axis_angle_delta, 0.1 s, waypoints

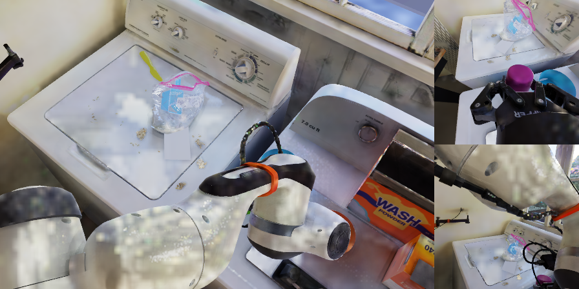R 591 -46 96, 2 76 -65, 100 -2 1, 64. Camera 293 -334 934, 33 43 -84, 80 -60 0

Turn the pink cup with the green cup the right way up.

position: -1.9 -0.8 -0.2; rotation: -1.00 0.01 0.01 20.5; gripper: 2.5
